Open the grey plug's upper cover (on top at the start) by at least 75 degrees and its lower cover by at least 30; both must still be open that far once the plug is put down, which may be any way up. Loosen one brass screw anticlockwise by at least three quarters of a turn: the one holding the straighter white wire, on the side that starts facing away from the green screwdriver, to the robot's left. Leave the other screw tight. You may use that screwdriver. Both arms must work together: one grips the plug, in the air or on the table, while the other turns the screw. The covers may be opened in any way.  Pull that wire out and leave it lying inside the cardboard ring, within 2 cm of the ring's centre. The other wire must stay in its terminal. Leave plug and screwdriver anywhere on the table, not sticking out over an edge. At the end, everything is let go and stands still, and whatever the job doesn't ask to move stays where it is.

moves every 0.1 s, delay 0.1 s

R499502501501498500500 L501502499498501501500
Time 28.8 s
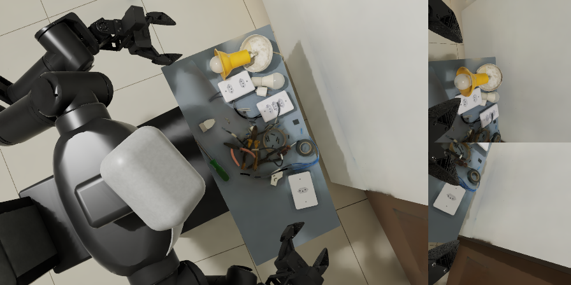C588 R570752194561560551564499424092e458740154 L471753336579559515521497402092e361713271

R497503503501496501500 L502504498495502502500
R493509505502491502494 L506507497489504504494
R490511508504486502494 L509510497485505505494e508512557
R486516507505485504491e497490476 L513513496482507508492e518514575
R484517509505483504494e500488472 L511520493478509512495
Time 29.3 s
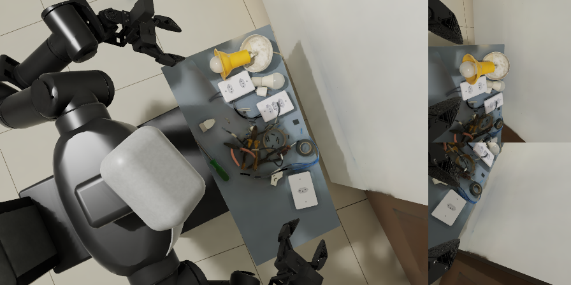C588 R566754199550558565577505436088e457739152 L474758332575566496515477404088e364718286

R481519509504482503493 L515515493481508511494
R479519512506481503500 L514514490485507510500
R476519514507481504494 L513512487488507509495e523491549
R474520516507481504500e507492483 L509514486490506510500e516480548
R472520517507482503494e506492484 L505517486493505513495
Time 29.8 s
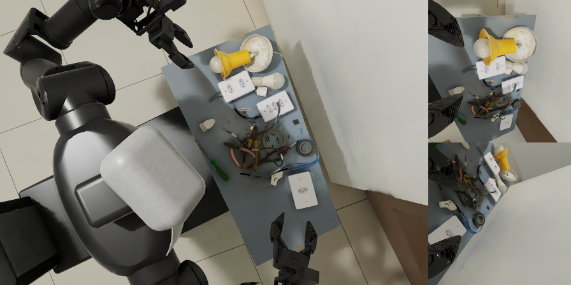C588 R556762206521550584594514468079e459735143 L479766324558573465510451413080e379721317

R470521516506483503495 L505518480494506514500
R470520517507483502494 L505517478496505513494e521483534
R471518518507484501495 L504517477498504512500e515473534
R472517518507485501494 L500518476501503513495
R471516518507485501495 L498518475504502513500
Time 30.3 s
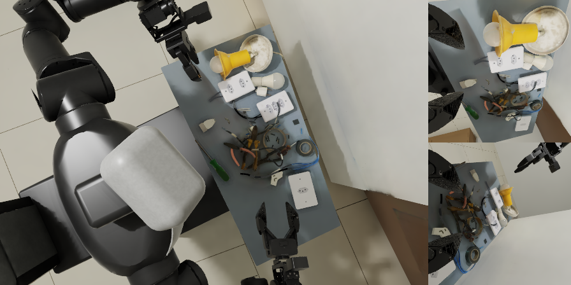C588 R540771215492539592598518501071e462734139 L483774314539581456515448416074e389712335

R472518517506486500494e511500498 L498517475505501512495
R471518517506487499500e512500497 L498515474505501511500e519485517
R470519516505487500494 L498515473507500510494e519496510
R470519516505487500495 L497516472509499510500
R472519516505487498493 L498518464509496511494
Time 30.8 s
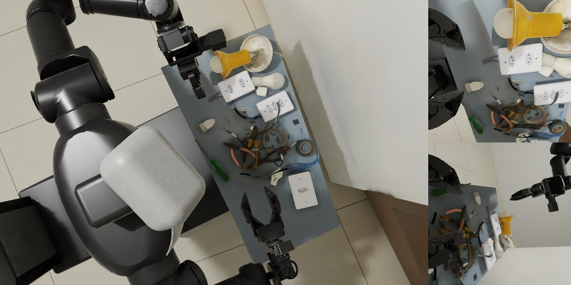C588 R525779224469529591595515528063e467735141 L483782302521592468526463411067e398707342

R472519516505488498495e516503504 L500520459510494511500
R473520516504488498494e518502503 L500523453511493511495
R471522513503487497500 L501526451512491510500
R472522513503487497494 L501522458508492507495e524528477
R473523514503488497495 L501517467504494505500e526506499
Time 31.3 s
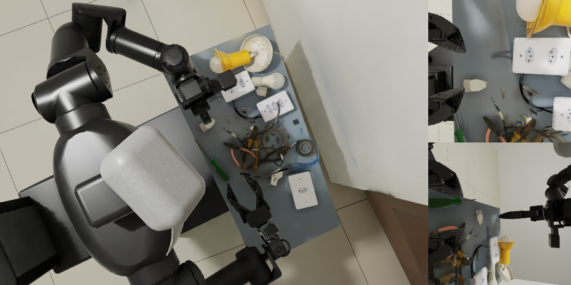C588 R512789230452525584587507548055e473738145 L483794287506599492544490411061e408725331

R477521512503489497494e521503510 L501516482505495503494
R480518510502491497495e523500506 L499517484505496503500
R487514504500493498494 L499513486503496502494e518500501
R492509503500496499495 L501509492502498501500
R497504503 L500505497
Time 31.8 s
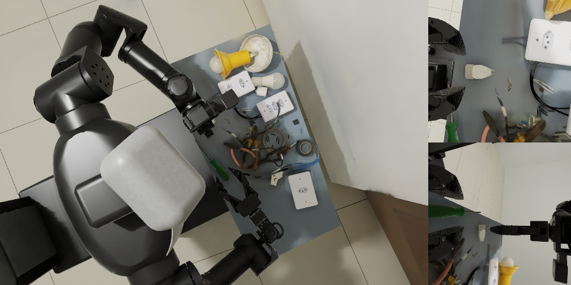C588 R500799235439524575578501563046e481740151 L484802275501600499554499416053e419728330

R499501502e506498498
Re506498497
hold
hold
hold
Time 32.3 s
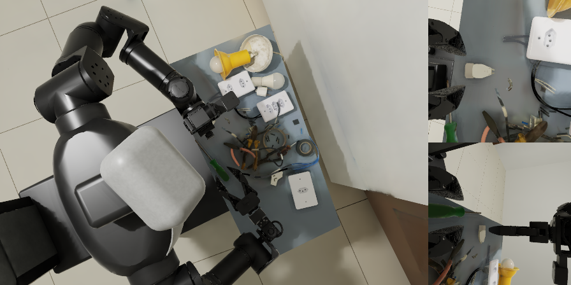C588 R500799236438524575577500564044e483740151 L484803275500600500555500416052e420728330

hold
R496504503 L499504499
R493509507 L498508498
R488515511500501500493 L495514497500502501495
R486518514500501500493 L494518496500502501495e506497504
R488519511500500501493e507503513 L496518497500501500494e507496505
R493517508e512502514 L497516502
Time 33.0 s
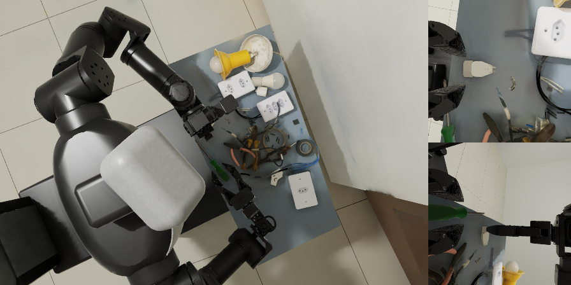C588 R495806240439525575578500563039e482741155 L483808273500600499553499415048e421728330

R496514504 L497512502
R496510504 L498509501
R498505503500500500464 L499505499499500501465
R500502501500500500464 L499502499499500501465e504498503
R500500501500500500474 L500500499500500500474e503497503
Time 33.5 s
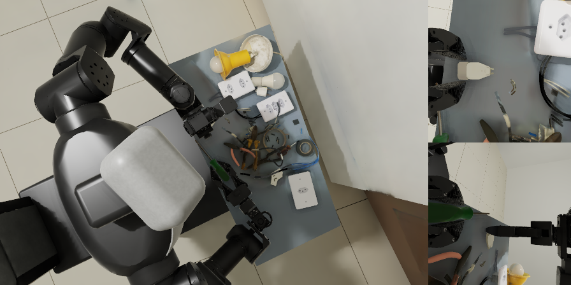C588 R493811242439525575578500563025e486742160 L482813274500600500553500415030e422728330

R499500501500500500478 L499500501500501500488
R499500501500500500478 L498500500500501500488
R499500500500500500478 L499500500500500500488
hold
hold
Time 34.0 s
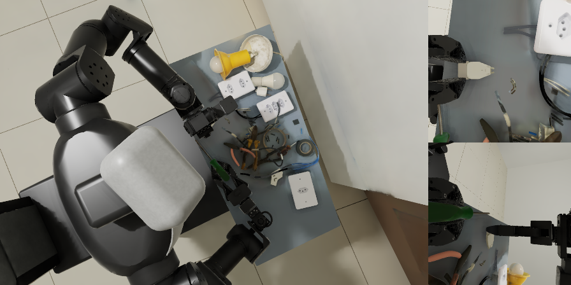C588 R494811242439525575578500563023e486742160 L482813274500600500553500415023e423727331

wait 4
R501498499 L500497500
R501495498 L501494501
R503487497 L503487501500501499490
R505481495 L506481503500502498490
R511470488506507501490 L515471505501511490490e504482518
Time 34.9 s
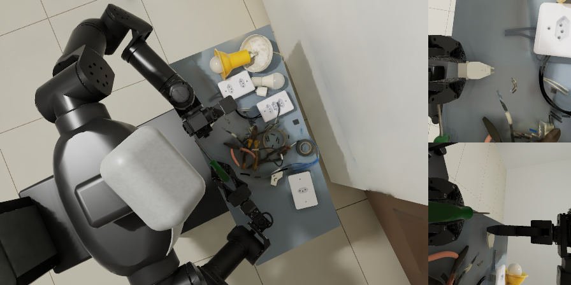C588 R494808241439525575578500563023e484741156 L482810274500600500552500415023e422726332

R516463482510513502490 L523465508502520482490e502475525
R518463479510515505490 L527463509504523480490
R521460482510516506490 L527464510505522481490
R524460485508516508490 L531463509506522480490
R525460486506516510490 L532464510508522480490
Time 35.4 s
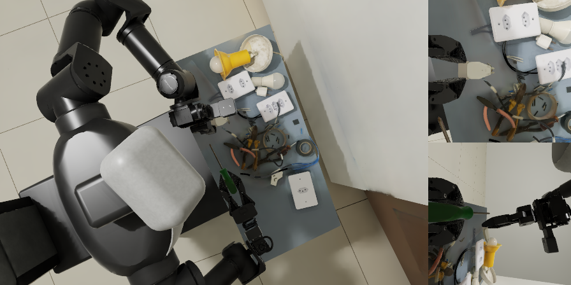C588 R504788234458506591591499542023e475736143 L494793277531595500517494402023e423716341

R526460491503516512490 L535465509510521481490
R526461494501515513490 L536466510512520481490
R524463498500513511490 L539467510514520481490
R524466501498512510490 L539469510515520482490
R523468504495511509490 L541470509516520484490
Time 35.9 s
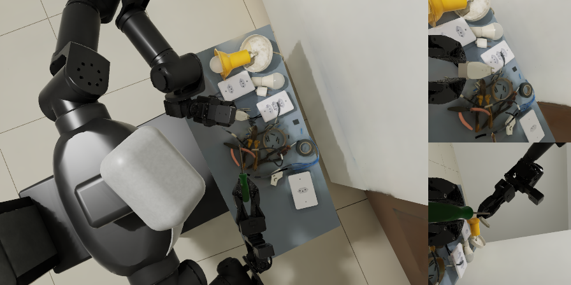C588 R518768232485497599597519515023e467727129 L513776282562578500479516404023e425708346

R523470506493511507490 L540472510518519485490e513497500
R521471508491510504490 L542473508519519485490e515499499
R521473510490509503490 L541475507519518487490
R521473513488509499490e503483487 L540477507520519489490
R521474515486509495490e505487490 L538480508521519490490
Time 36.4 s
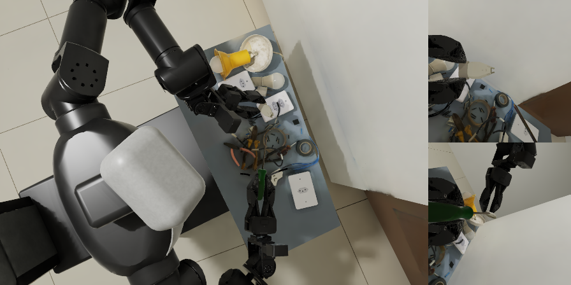C588 R531756236506514599595530490023e468715118 L534762287580560498457555428023e432704348

R520474517485510488490 L535483511523518492490
R519476518484509484490 L532486511523519494490
R512482518488506485490 L530487511523520495490
R511483518492504485490 L526490514523519495490e509473506
R507494519497501493490 L520493514520517497490e504477505
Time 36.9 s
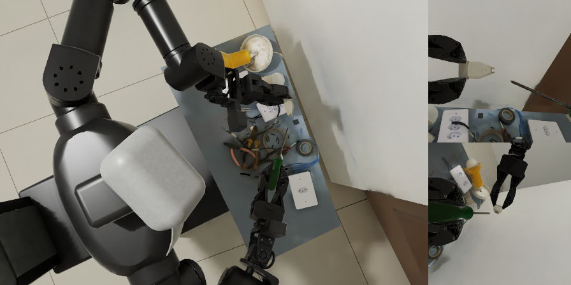C588 R541747244528536589595504468023e474712116 L552754292585551489448582475023e441691351

R505496522 L515495514518515499490
R506500515 L512494513513510498490
R505498511 L508496510508505499490
R504499505 L503499506503502500490
R503498502 L502498503
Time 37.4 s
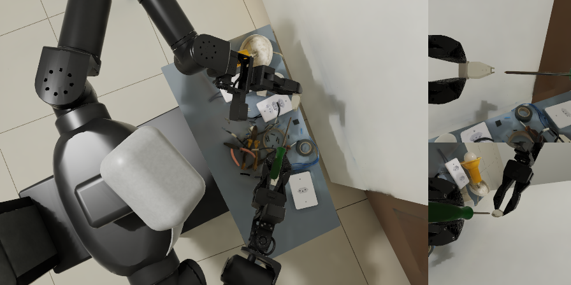C588 R543747251529536589595500469023e480717119 L557752296584552483448585505023e442683353

R502498501 L501499502
R502499500 L502499502
R501499500 L502499502
L502498501
L501498499
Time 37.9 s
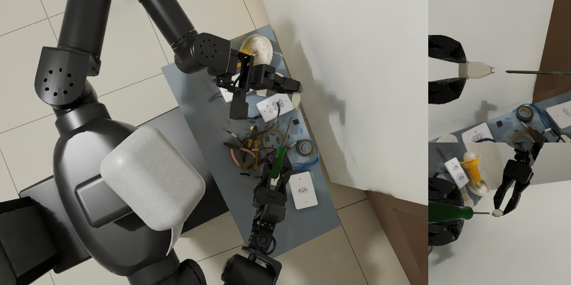C588 R543747252529536589595500469023e481717120 L557751296584552483448585506023e442683353

hold
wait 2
R502500503
R503500505
R504500509
R505500511
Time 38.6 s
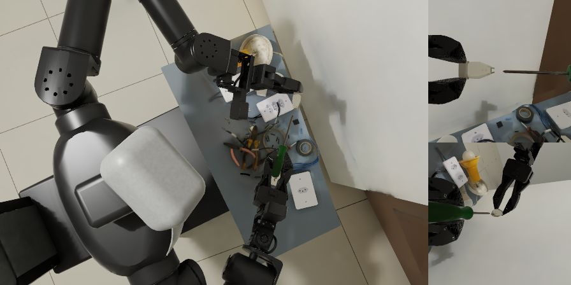C588 R544747253529536589595500468023e482718121 L558751296584552483448586506023e442683353

R504499511
R503500510
R502501510
R503501509
R500499507
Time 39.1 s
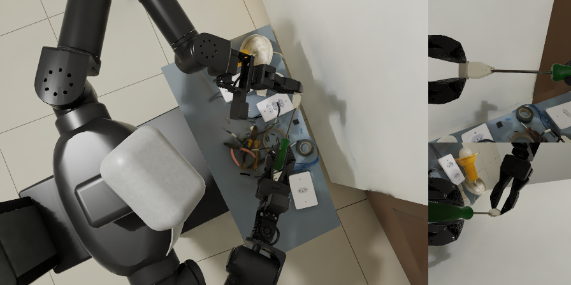C588 R545747258529536589595500469023e485722125 L558751296584552483449586506023e442683353

R497497505
R493495505
R490493506
R489493507
R489493508
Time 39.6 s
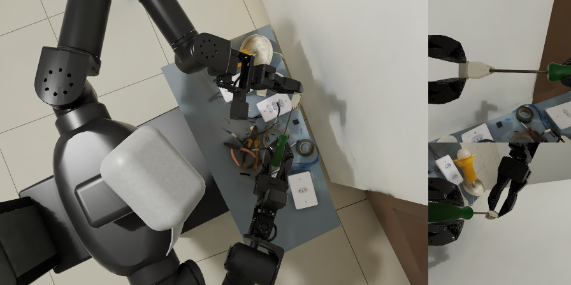C588 R543746260530536588595500468023e486723127 L558751296584552483449586506023e442683353

R490493510
R491493511
R493494513
R495495514
R496495512
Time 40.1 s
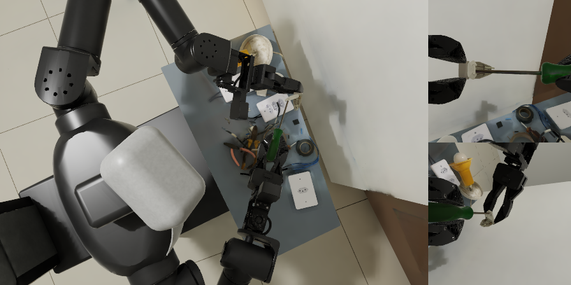C588 R540743265530536588595500468023e487726130 L558751296584552483449586506023e442683353

R498496509
R499497503
R500498498
R499499495 L500500500508506498490
R498500495 L501499500515511496490
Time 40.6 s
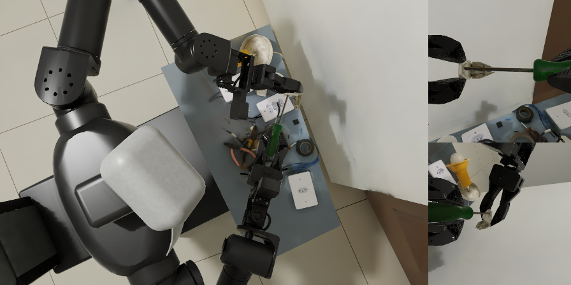C588 R539742267530536589595500468023e488727132 L558751296584551483449586509023e442682353

R497502495 L500501502519514495490
R497503494501500499490 L500502502522516494490
R498506494 L500503503524516494490
R498510494 L500502502525517494490
R499510495 L500501502525518493490
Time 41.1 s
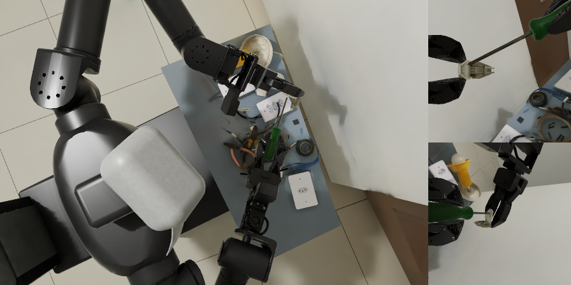C588 R538743265530534589595500468023e485725129 L558749295584549478468579553023e444676353

R499509496501500500490 L501501503525518493490e502490500
R500511497 L500503503525517493490e502491500
R500513498 L501501503525517493490
R501511499 L500502502524517494490
R501510499501500500490 L501500502523516493490
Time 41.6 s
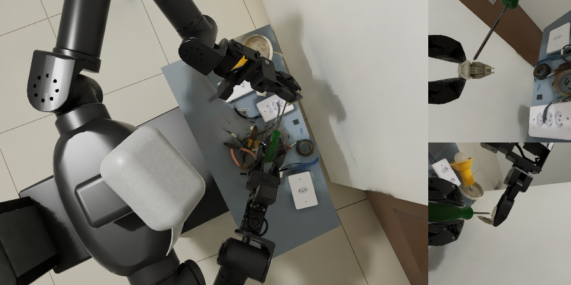C588 R539747263530533589595500468023e483725127 L558749294583549472499551586023e446670353

R502510499 L500501502521514494490
R501511499 L500502502519513495490
R502508500 L500501502517512495490
R502506501 L500501502514510496490e502495499
R502503501 L500501502508505498490e500499500
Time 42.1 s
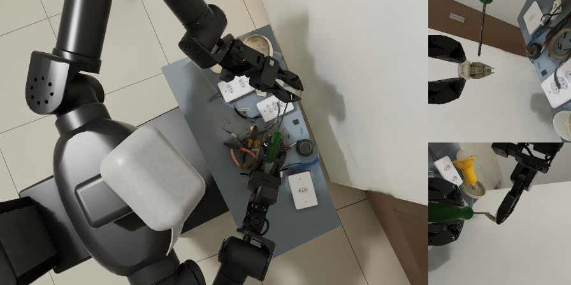C588 R540751263530532590595500468023e482725127 L559749293580551468528516595023e450663351

L502499503
L501500503
L501500503
L501500502
L500500502
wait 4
R501500502
R502500505
R504502508
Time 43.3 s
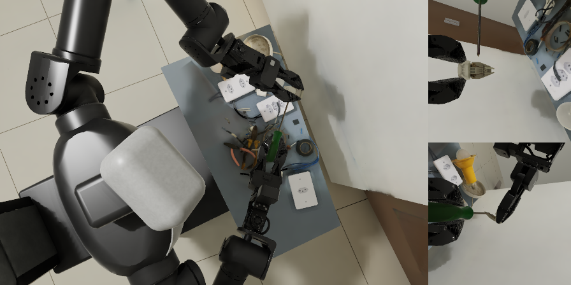C588 R541752264530532590595500468023e483726128 L559749293580552468532508594023e450662351

R506502509
R507503505
R507504500
R507505499
R508505500
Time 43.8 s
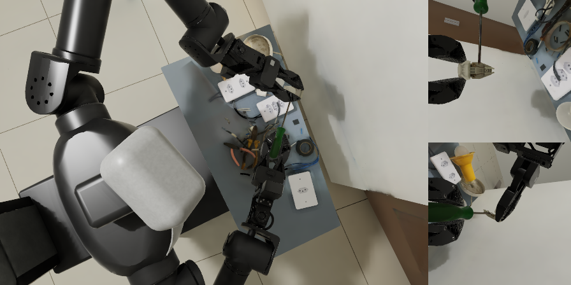C588 R544753266530532590595500468023e484728131 L559749293580552468532508594023e450662351

R509504500
R509504499
R507503499
R506501499
R503500497
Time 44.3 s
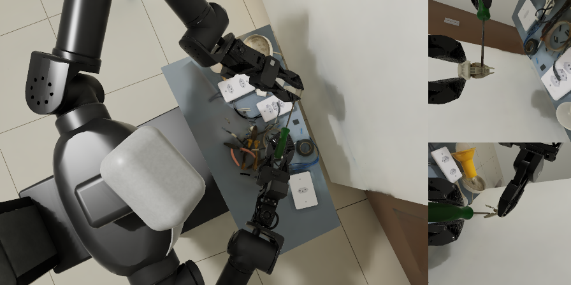C588 R547755266530532590595500468023e485728132 L559749293580552468532508594023e450662351

R501499494
R497500487501500502490
R494499483502500504490
R495501487506503519490
R495501494511504533490
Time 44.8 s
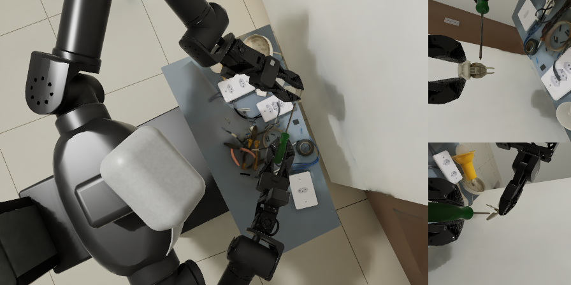C588 R546755262528531591594509468023e483727130 L559749293580552468532508594023e450662351

R500498497513505537490
R502498497513505539490e488518522
R503496499514505539490e490519526
R504494500514506539490
R502496500513505540490
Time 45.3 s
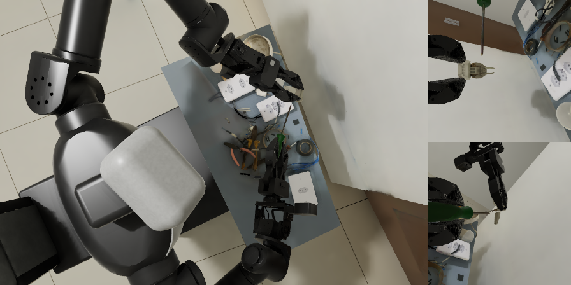C588 R543754262513523596560576473023e478734139 L558749293580552468532508594023e450662351

R501496500514505540490
R501497501513505540490
R498497502513504541490
R497496503514504540490
R494498504514504541490
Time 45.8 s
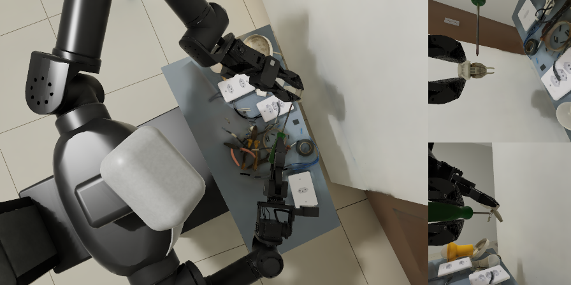C588 R542750263510506599488599495023e475739147 L558749293580552468532508594023e450662351

R493501503509502530490
R493503503505501518490
R497500501503501508490
R496501500
hold
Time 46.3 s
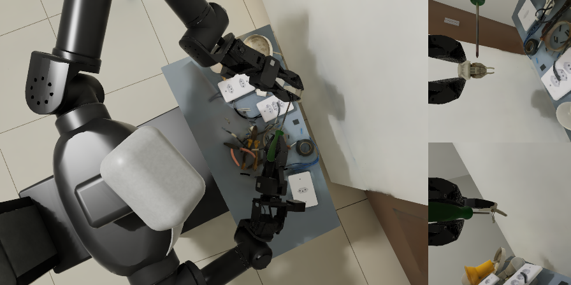C588 R541750264513498599451587508023e471740150 L558749293580552468532508594023e450662351

hold
hold
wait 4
R501500500
R502499500
R504499501
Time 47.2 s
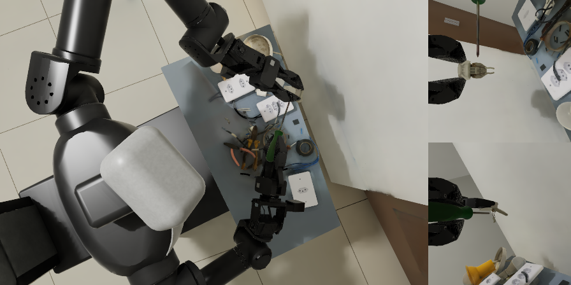C588 R541750264513498599451587508023e471740150 L558749293580552468532508594023e450662351

R506498502
R506498502e510498495
R506498502e510497494
R503498502
R502498502
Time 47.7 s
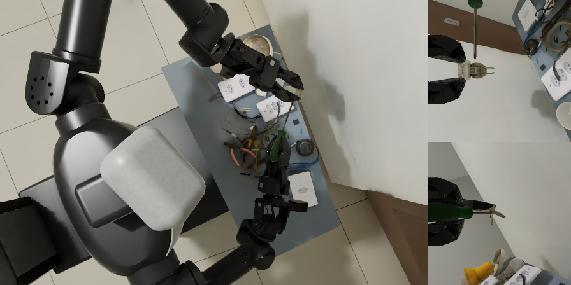C588 R543749264513498599451587508023e474739149 L558749293580552468532508594023e450662351

R502500502
R502500502
R501501502
R501501502
R501501503
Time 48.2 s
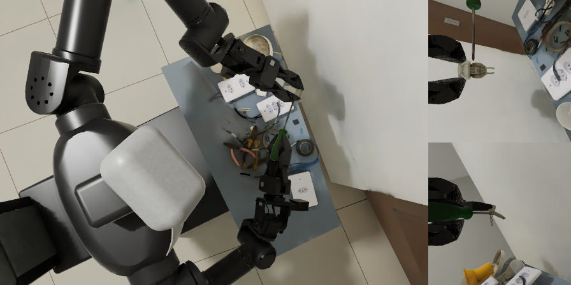C588 R543748265513498599451587508023e474739149 L558749293580552468532508594023e450662351

R501500503
R501500503
R501500502
R501500503e505499498
R501501503e505499498
R501500502
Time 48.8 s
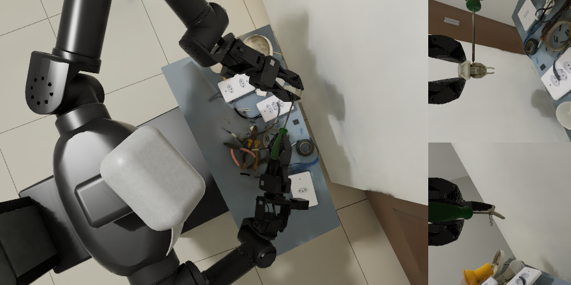C588 R544748266513498599451587508023e475739149 L558749294580552468532508594023e450662351

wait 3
R499500502
R498500502
R497500501
R497501501
R497501501
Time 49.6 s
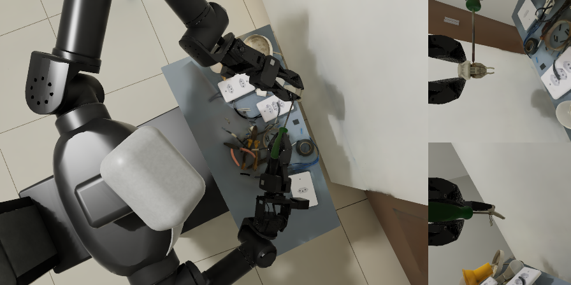C588 R544748266513498599451587508023e475739149 L559749294580552469532508594023e450662351

R497500500
R498500500
hold
R499500501
hold
R500500502
R501500503
R500500503
R500500502
R500500502
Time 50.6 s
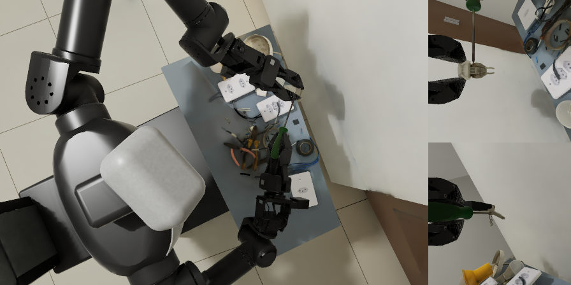C588 R544748266513498599451587508023e475739149 L559749294580552469532508595023e450662351

R500500502
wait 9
R498500498
R497499493
R497499493
R499500496 L501500502
R500500499 L502500504
L502501504
R502500500 L501501503
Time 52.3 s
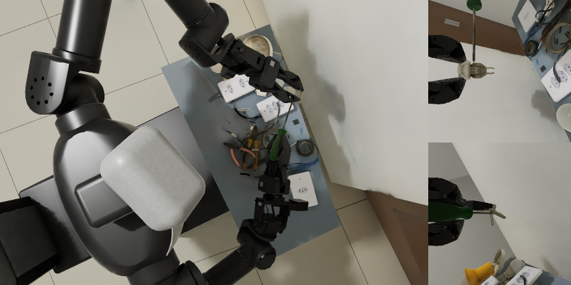C588 R543748265513498599451587508023e475739148 L558749293579551468533509594023e450662351

R502501501 L500501502
R502501502
R502500502
R502500502
R502500501
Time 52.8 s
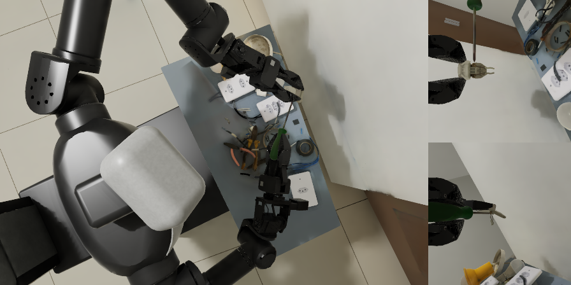C588 R543748265513498599451587508023e475739148 L559749293580551468532509594023e450662351

R502500501
R502500502
R502500502
R501500502
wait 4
R502500500
R503499500
R502499499
